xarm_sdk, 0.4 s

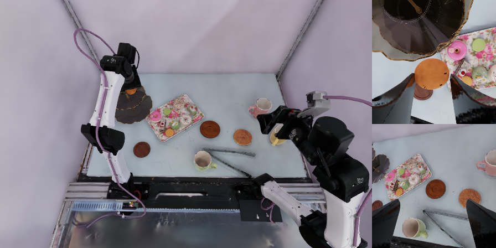R 156 -258 428, 94 20 -26, 12 -94 -31, 84. L 404 285 286, 50 25 -83, 36 -93 -6, 43. Camera -176 9 951, 51 2 -86, 1 -100 -2
right.set_servo_cartesian([155.8, -258.0, 427.7, -130.6, -66.2, -39.6])
right.set_gripper_position(850)
left.set_servo_cartesian([404.1, 284.6, 285.7, -175.7, -33.6, 18.8])
left.set_gripper_position(435)

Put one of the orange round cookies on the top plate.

right.set_servo_cartesian([155.8, -257.9, 427.8, -130.6, -66.2, -39.7])
left.set_servo_cartesian([410.3, 320.7, 321.5, -178.4, -39.4, 13.1])
left.set_gripper_position(398)
